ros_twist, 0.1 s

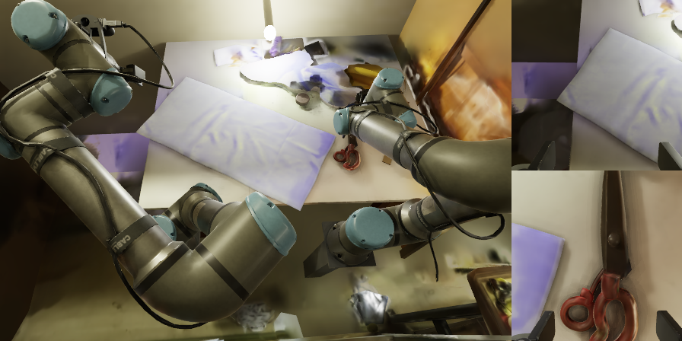R 391 -387 97, 2 0 -100, -21 -98 0, 87. L 372 366 444, 49 3 -87, 1 -100 -3, 88. Camera -193 23 980, 46 -1 -89, -4 -100 -1

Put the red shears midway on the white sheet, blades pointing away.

right_twist: {linear: {x: -0.001, y: -0.001, z: -0.034}, angular: {x: -0.02, y: 0.03, z: -0.01}}
right_gripper: {position: 0.087}
left_twist: {linear: {x: 0.000, y: 0.000, z: 0.000}, angular: {x: 0.00, y: 0.00, z: 0.00}}
left_gripper: {position: 0.088}
